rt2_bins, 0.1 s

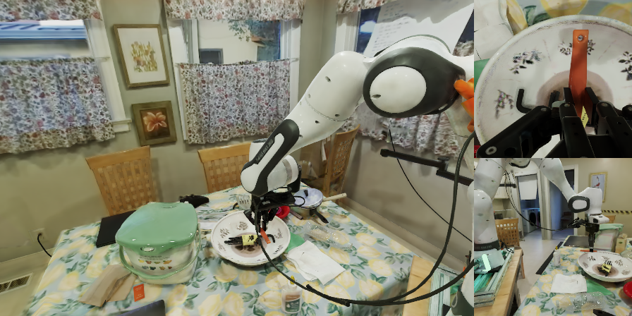R 585 -22 148, 3 2 -100, 51 86 3, 18. Camera 161 560 711, 63 -69 -36, -76 -65 -6

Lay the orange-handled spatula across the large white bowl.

0 130 130 120 128 129 128 255
